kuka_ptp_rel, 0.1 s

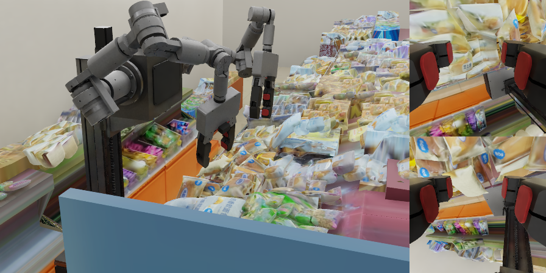R joints 35 90 -24 -81 -28 -59 -95, 296 -19 169, -19 41 -89, -47 -84 -28, 106. L joints -153 -49 117 -106 -89 125 -44, 370 410 206, 0 -26 -97, -26 -93 25, 106. Camera 853 -1681 880, -32 88 -34, 94 34 0

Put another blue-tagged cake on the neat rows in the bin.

R: PTP_REL {A1 -2.25, A2 7.14, A3 2.06, A4 10.43, A5 -2.63, A6 -6.37, A7 -3.31}
